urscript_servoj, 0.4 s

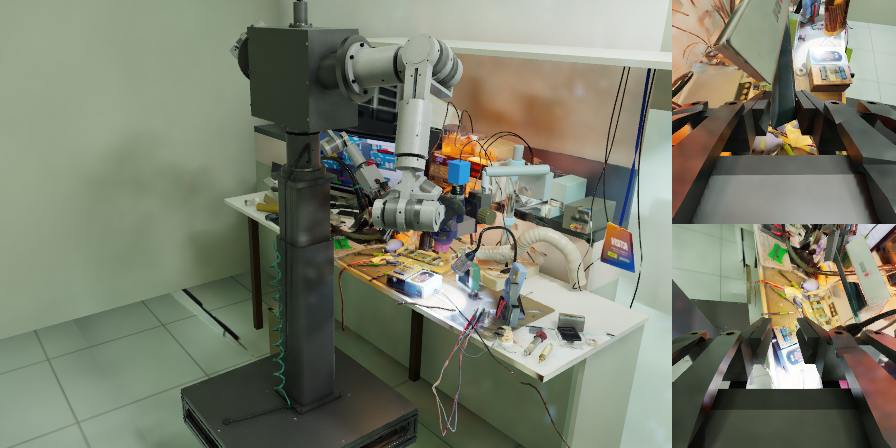R joints 69 -88 -102 -111 30 48 -69, 297 -123 228, 39 59 -71, 92 -15 37, 29. L joints 42 56 8 -88 -22 9 -35, 512 111 187, 15 -68 -72, -98 -21 -1, 25. Torso joints 176. Base. Camera -892 -1449 907, 55 76 -34, 81 -59 0
servoj([1.2055, -1.5393, -1.7867, -1.9457, 0.5199, 0.8347, -1.2071]) # right
rq_move(157) # right
servoj([0.7289, 0.9691, 0.1445, -1.5336, -0.3915, 0.1527, -0.6042]) # left
rq_move(169) # left
set_torso([0.176])
set_base([0.000, 0.000, 0.0000])

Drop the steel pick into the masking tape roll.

rq_move(151) # right
servoj([0.7302, 0.9637, 0.1451, -1.5367, -0.3903, 0.1505, -0.5985]) # left
rq_move(205) # left
